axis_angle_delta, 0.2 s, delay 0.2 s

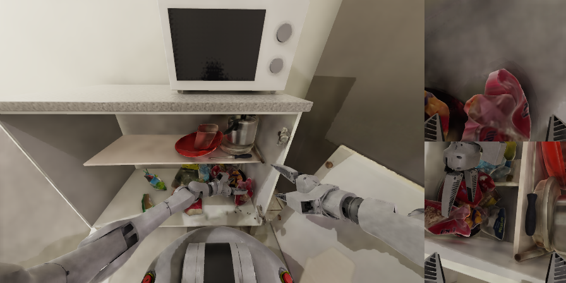R 391 -256 412, 82 20 -53, 52 12 85, 119. L 564 -162 167, 43 -81 -41, -85 -52 12, 114. Base. Camera 38 24 813, 86 -1 -51, -1 -100 0

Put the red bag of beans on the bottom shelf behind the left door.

right position: 0.0 0.0 0.0; rotation: -0.94 0.10 0.34 0.2; gripper: 12.0
left position: 1.2 -2.0 -0.9; rotation: 0.28 0.29 -0.92 0.6; gripper: 11.4
base: 0.0 0.0 0.0
